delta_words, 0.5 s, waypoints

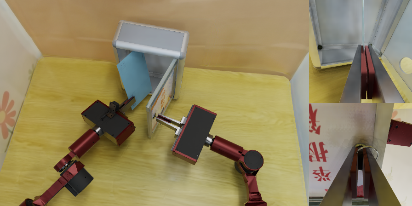R 20 777 335, -90 -1 44, -44 4 -90, 5. L -77 826 422, 63 13 76, 77 -21 -61, 1. Camera 919, 0 89 45, 100 0 0

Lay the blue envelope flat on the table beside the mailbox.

R right 0 tipaway 0 close 5 L left 53 up 1 near 55 tipaway 1 ccw 3 tipright 1 close 1
